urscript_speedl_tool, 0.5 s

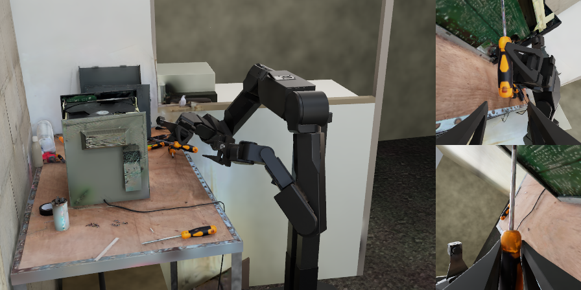R -139 639 1748, -5 18 -98, -54 82 18, 22. L -39 653 1745, -88 8 46, 18 -85 50, 47. Base. Camera 783, 0 34 94, 100 0 0

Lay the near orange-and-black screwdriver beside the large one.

speedl(in_tool([0.001, 0.000, 0.000, 0.00, 0.00, 0.00]), a=5) # right
rq_move(255) # right
speedl(in_tool([-0.013, -0.020, 0.065, 0.03, -0.02, -0.04]), a=5) # left
rq_move(131) # left
set_base([0.000, 0.000, 0.000])
